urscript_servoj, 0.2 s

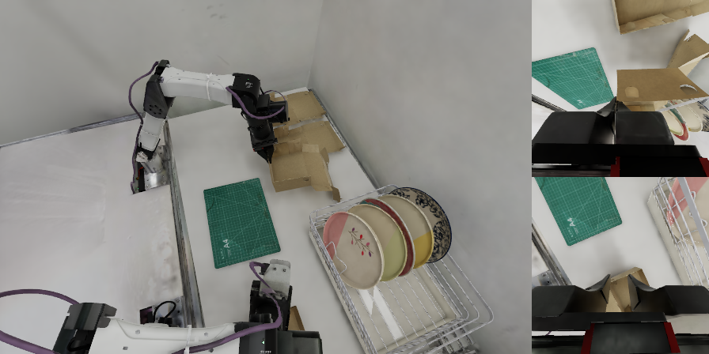R joints -20 85 67 -66 -43 -82, 286 -312 157, 30 61 -73, 90 -44 0, 35. L joints -24 121 118 -74 -3 -104, 412 91 170, 21 -4 -98, 96 -18 21, 2. Camera 253 -375 825, 16 51 -84, 95 -30 0
servoj([-0.3414, 1.4893, 1.1703, -1.1508, -0.7478, -1.4232]) # right
rq_move(154) # right
servoj([-0.4276, 2.1057, 2.0516, -1.2959, -0.0555, -1.8077]) # left
rq_move(250) # left

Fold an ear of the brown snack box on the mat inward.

rq_move(152) # right
servoj([-0.4269, 2.1027, 2.0540, -1.2968, -0.0480, -1.8017]) # left
rq_move(255) # left
